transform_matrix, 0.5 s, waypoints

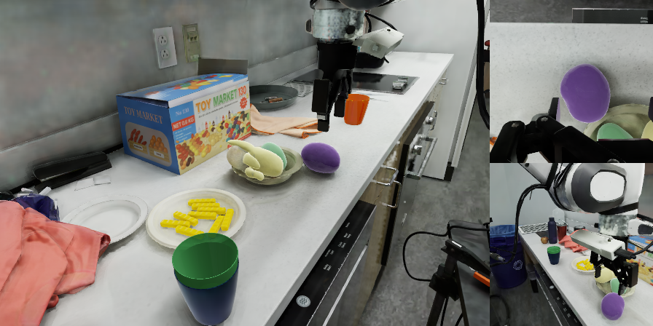R 469 -189 121, -1 -1 -100, 19 98 -2, 88. Camera 377 459 361, 37 -81 -45, -92 -39 -4
matrix: -0.982 0.188 -0.011 0.469 0.189 0.982 -0.014 -0.189 0.008 -0.016 -1.000 0.121; gripper: 0.088

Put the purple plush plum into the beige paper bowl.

matrix: -0.985 0.171 0.001 0.483 0.171 0.985 0.002 -0.202 0.000 0.002 -1.000 0.115
